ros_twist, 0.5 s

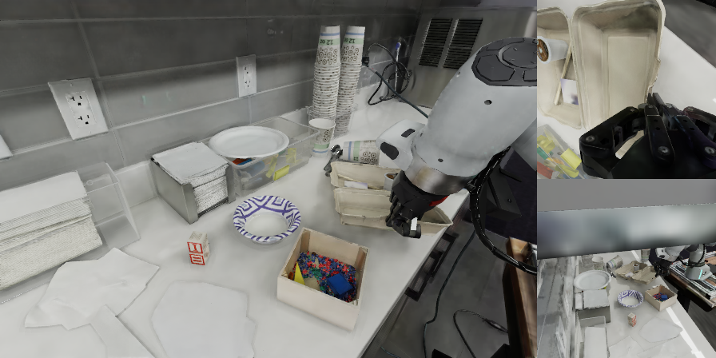R 388 35 77, 15 -36 -92, -35 85 -39, 5. Camera 388 501 432, 45 -71 -54, -84 -54 0

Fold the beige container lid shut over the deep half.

twist: {linear: {x: 0.012, y: -0.031, z: 0.087}, angular: {x: 0.59, y: 0.24, z: -0.01}}
gripper: {position: 0.000}
